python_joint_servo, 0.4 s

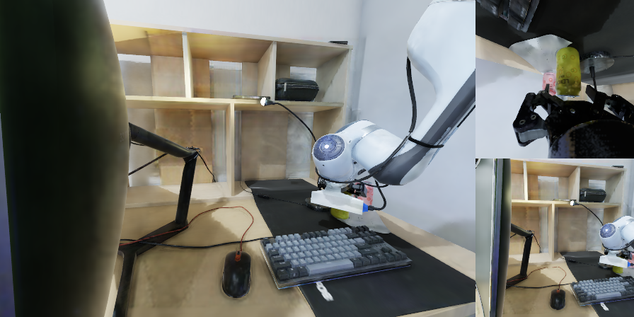R joints -18 29 18 -120 -106 133 137, 650 -120 104, 50 -65 -58, 79 62 -1, 90. Camera 126 382 338, 97 -16 -16, -16 -99 0
arm.servo_j([-0.307, 0.511, 0.306, -2.100, -1.855, 2.325, 2.394])
arm.gripper.move(0.090)

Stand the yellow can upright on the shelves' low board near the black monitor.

arm.servo_j([-0.319, 0.534, 0.302, -2.073, -1.863, 2.354, 2.391])
